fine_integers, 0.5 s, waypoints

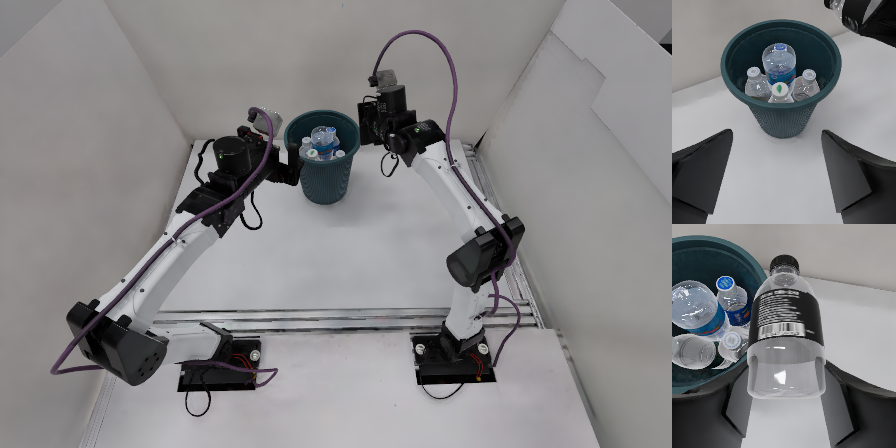R 506 -111 319, 88 13 -46, 17 -99 5, 52. L 393 118 344, 88 -43 -21, -44 -90 0, 84. Camera -109 10 854, 52 -2 -86, -2 -100 1
50580,-11110,31924,-26303,-2576,-16117,5158,39313,11820,34393,21917,-5030,17684,8409

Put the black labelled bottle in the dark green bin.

51663,-7635,32924,-24951,-4627,-15554,4772,39407,11826,34449,21966,-5123,17669,8456
